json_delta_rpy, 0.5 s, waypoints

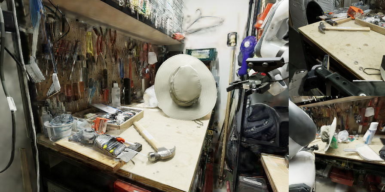R 272 -265 160, 65 69 -31, 73 -68 3, 88. Camera 318 494 268, 46 -87 -18, -89 -46 -1

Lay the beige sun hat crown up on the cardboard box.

{"arm": {"position": {"x": 6.4, "y": -105.2, "z": -14.8}, "rotation": {"roll": 21.2, "pitch": 12.4, "yaw": -18.6}}}
